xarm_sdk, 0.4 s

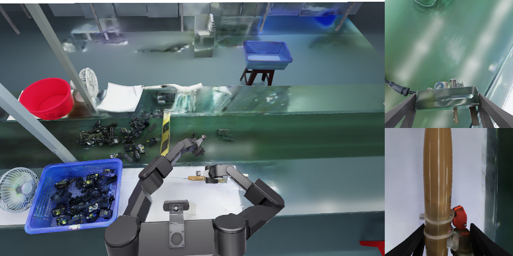R 373 -168 97, 20 31 -93, 98 -3 20, 53. L 585 -140 70, 28 -48 -83, -87 -49 0, 73. Camera -98 -38 1333, 56 -4 -83, -4 -100 2
right.set_servo_cartesian([373.2, -168.2, 96.7, 167.7, -17.9, 92.1])
right.set_gripper_position(447)
left.set_servo_cartesian([584.9, -140.2, 69.5, -179.7, -34.0, -60.6])
left.set_gripper_position(623)

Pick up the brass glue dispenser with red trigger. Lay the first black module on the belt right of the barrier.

right.set_servo_cartesian([374.0, -169.9, 95.5, 167.8, -17.7, 91.8])
right.set_gripper_position(95)
left.set_servo_cartesian([581.1, -132.3, 37.7, -180.2, -31.9, -59.6])
left.set_gripper_position(275)
